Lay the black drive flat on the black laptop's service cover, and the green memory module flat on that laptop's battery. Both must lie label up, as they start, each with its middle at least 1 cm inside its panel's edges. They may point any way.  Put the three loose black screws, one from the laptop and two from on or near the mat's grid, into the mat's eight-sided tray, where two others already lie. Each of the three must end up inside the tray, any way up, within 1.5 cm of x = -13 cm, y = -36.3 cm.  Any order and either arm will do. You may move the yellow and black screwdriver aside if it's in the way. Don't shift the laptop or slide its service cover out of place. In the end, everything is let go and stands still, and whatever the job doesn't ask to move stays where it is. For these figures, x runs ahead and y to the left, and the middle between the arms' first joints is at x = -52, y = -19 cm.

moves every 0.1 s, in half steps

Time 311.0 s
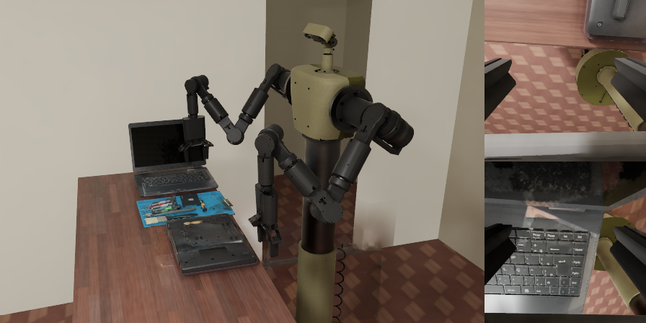C520 R446697792504600502594496535079e489661779 L516696593504600502467499594080e561660589

R502500488500488500494
R506500477499478497494 L497498503
R510500450498454499489 L497498503
R513498428496430499489e520498473
R518498411497414497489e522496470
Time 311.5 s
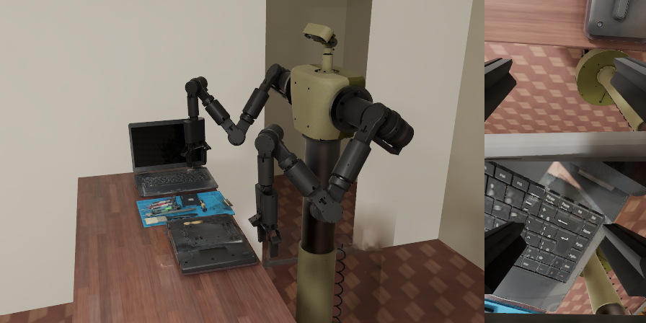C520 R448697780503600502570497572062e492661776 L516696593504600502467499594079e561660589

R516498402496406499489
R517498400496404499489
R516500397498402499489
R515498401498402499489
R515498399498400499489
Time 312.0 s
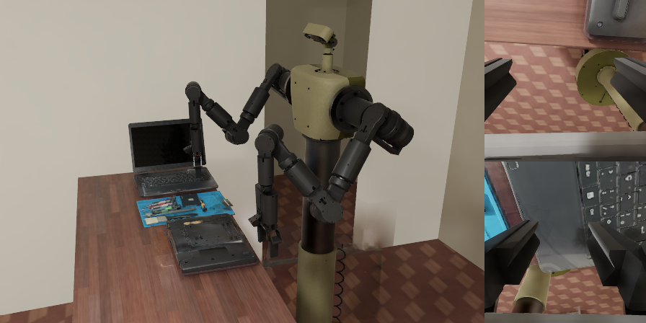C520 R452697752503600501482499598041e495658771 L516696593504600502467499594079e561660589

R515498399497402501490
R515498399497402501500
R516498402500404500500e479466493
R515496399500402500500e473458492
R512496402499400502500
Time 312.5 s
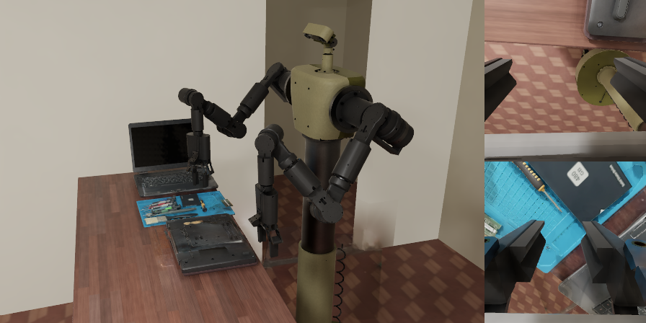C520 R456696723502600500409502541033e492650766 L516696593504600502467499594079e561660589

R511496404499402502500
R512500415502418501500
R509504429501434503500
R507520458501464503500e492474493
R507534479502490501500e494494506
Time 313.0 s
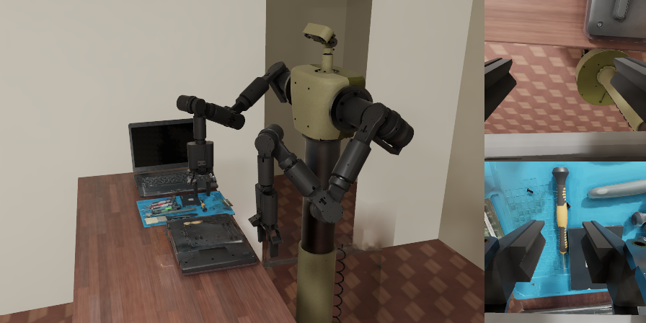C520 R459699703501600499401500483033e490639760 L516696593504600502467499594079e561660589

R505526493
R501516503
R501508504
R500504506
R498500506
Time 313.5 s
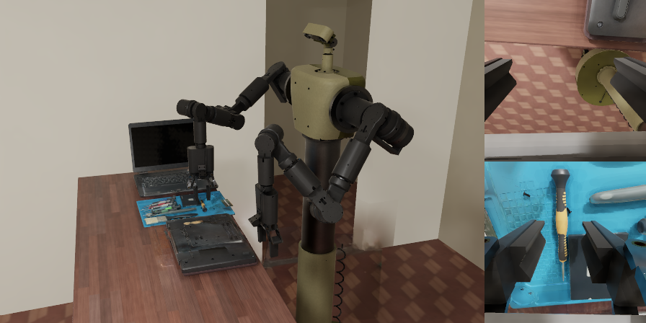C520 R459702703501600499402500483033e490640761 L516696593504600502467499594079e561660589

R498500506
R500502506
R500502506
R499500504
hold
R502512501500496500495
R503524499500492500495
R503526497500494500495
R504524495
R503514497500500500495e494498506
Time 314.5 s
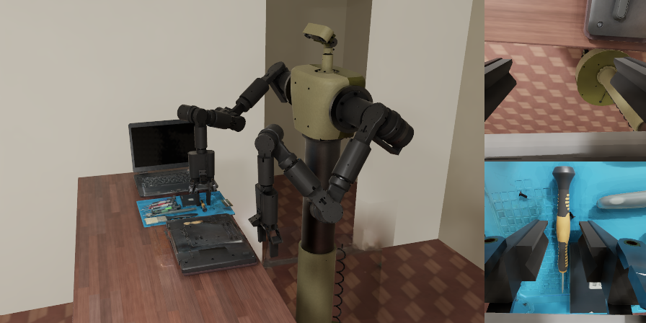C520 R460707702501600499402501479027e491642761 L516696593504600502467499594079e561660589

R501504498500500500495e491494507
R497498501500500500494
R499500502500500500494
R499500502500500500495
R500500500500500500494
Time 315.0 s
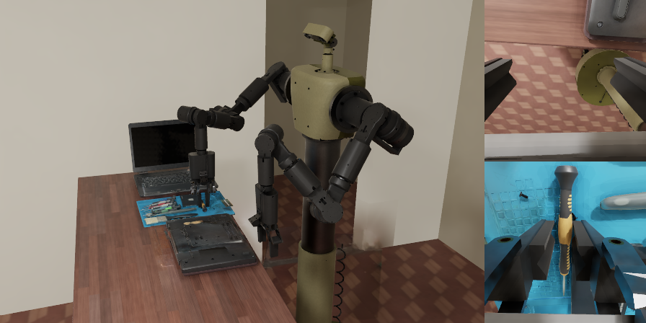C520 R460708702501600499402501479016e490641762 L516696593504600502467499594079e561660589

R500500500500500500494
R500500500500500500495
R500500500500500500495
R500500500500500500495
R500500500500500500495
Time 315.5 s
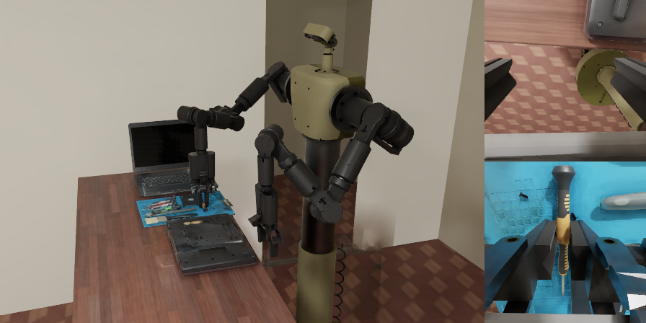C520 R460708702501600499402501479011e490641762 L516696593504600502467499594079e561660589

R500500500500500500495
R500500500500500500507
hold
hold
hold
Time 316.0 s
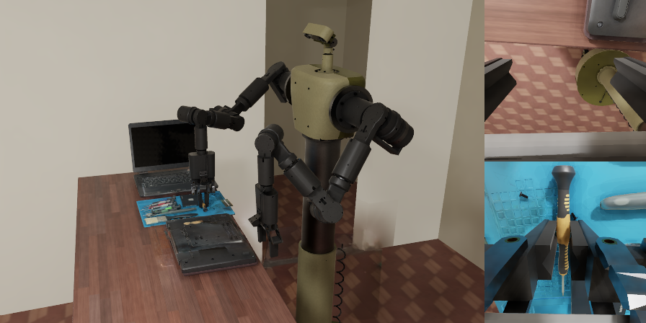C520 R460708702501600499402501479011e490641763 L516696593504600502467499594079e561660589

R500486500
R500472500
R509466529500486500500
R519464560500472500500
R521488578502468501500
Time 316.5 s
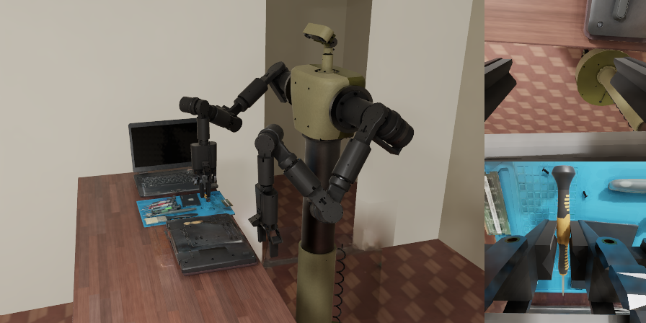C520 R462700710500600499406499466011e487644767 L516696593504600502467499594079e561660589

R523508578502466501500e476546572
R516528550501480498500e485534554
R503540516
R501532503
R500516500
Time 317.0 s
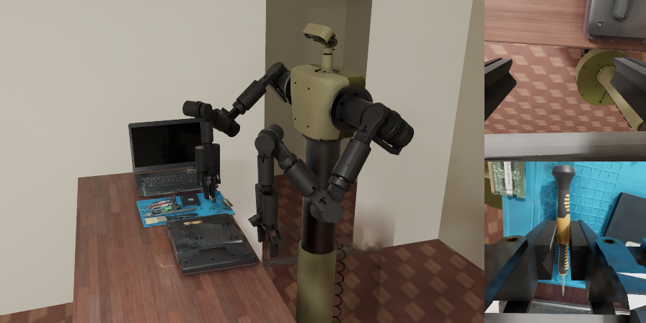C520 R464706719501600500411501455011e485652777 L516696593504600502467499594079e561660589

R500508500500500500517
R500502500500500500517
R500500500500500500513
hold
hold
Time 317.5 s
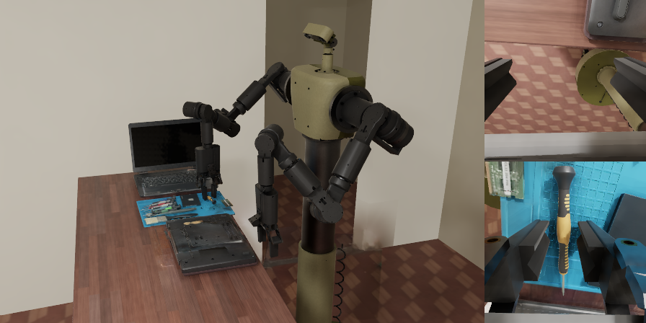C520 R465707719501600500411501455026e485652777 L516696593504600502467499594079e561660589

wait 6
R500486500
R500472500
R490460498490504498540
R480450497480508497540
R469470497469512491540
R461492496464514489522
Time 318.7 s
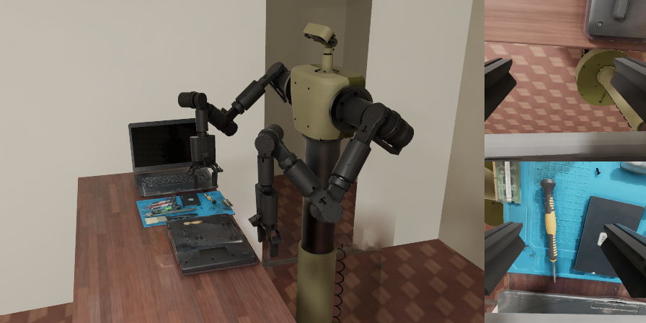C520 R460698718505598482408497461070e483653783 L516696593504600502467499594079e561660589

R460502500462516488511
R460502500461516486500
R461502496461514484500
R458504498463514484500
R467508497469512487500
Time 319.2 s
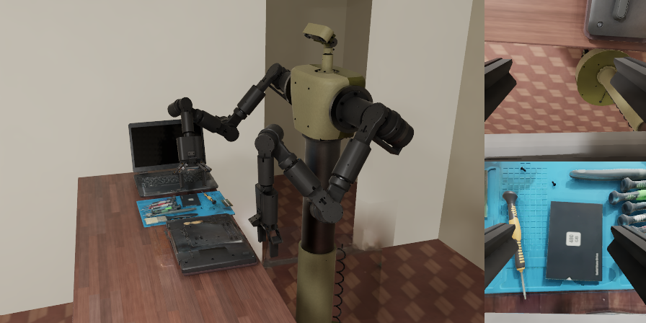C520 R449698716512585448403498475076e485663796 L516696593504600502467499594079e561660589

R476514496474510489500
R486524493486506493500
R496536488495502496500
R500526489
R502516494
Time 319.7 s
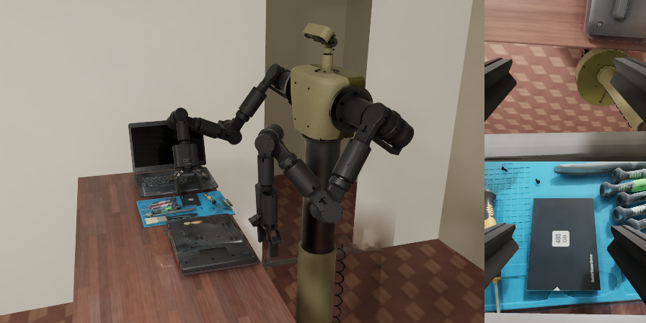C520 R446704715513579440402500479076e488667799 L516696593504600502467499594079e561660589

R501508498
hold
hold
hold
R501506496
R503512492500498500500
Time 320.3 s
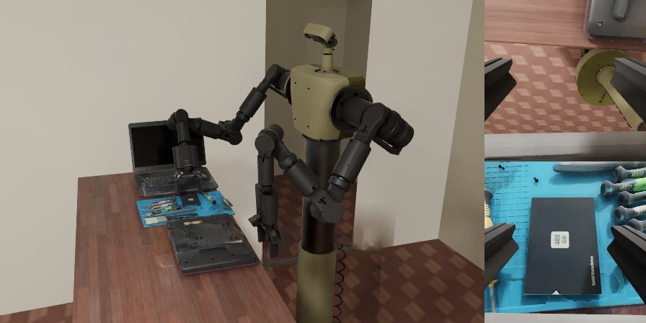C520 R446705714514579440402500478076e488668798 L516696593504600502467499594079e561660589

R503516491
R503516491500498500500
R503512492
R499508496
R501504498500500500494
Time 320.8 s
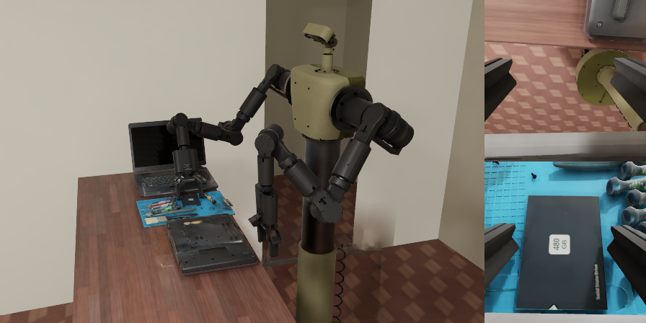C520 R446709712514579440403500477075e489668798 L516696593504600502467499594079e561660589

R500502500500500500494
R500500500500500500494
R500500500500500500489
R500500500500500500489
R500500500500500500494
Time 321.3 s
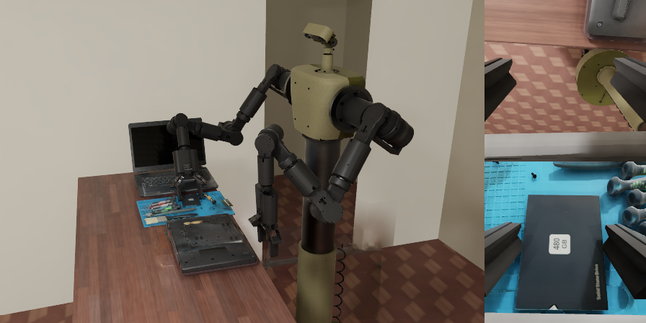C520 R446709712514579440403500477069e489668797 L516696593504600502467499594079e561660589

R500500500500500500494
R500488500500500500494
R500474500500500500504
R500470500
R500468500
